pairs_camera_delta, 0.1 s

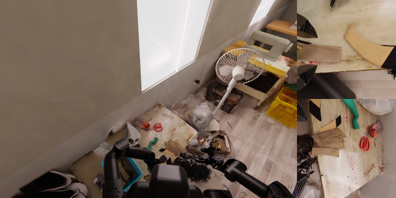R 397 446 1176, -43 0 90, 81 -44 39, 88. L 42 647 1243, 0 66 75, 60 60 -53, 51. Camera 1410, 0 -66 -75

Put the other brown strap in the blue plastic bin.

R: position x=+0 y=+0 z=+0 grip=-1 | L: position x=+1 y=+4 z=+3 rotation rx=-0.5 ry=+0.5 rz=+0.2 grip=+1
